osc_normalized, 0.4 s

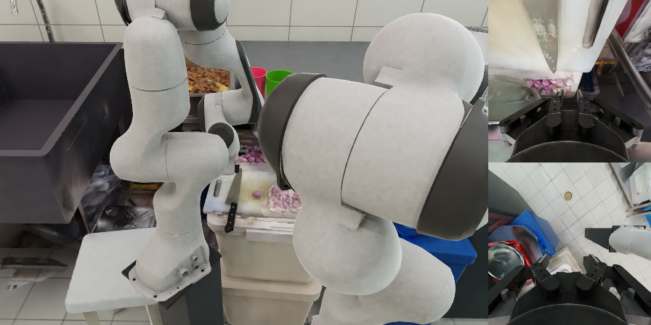R 329 -232 292, -2 -2 -100, -100 -1 2, 85. L 362 371 77, 58 43 -69, -58 81 1, 30. Camera -434 -312 829, 63 49 -60, 61 -79 0

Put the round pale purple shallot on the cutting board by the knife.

[0.000, 0.000, 0.000, 0.000, 0.000, 0.000, -1.00, 0.000, -0.004, 0.003, 0.000, 0.000, 0.000, 0.30]
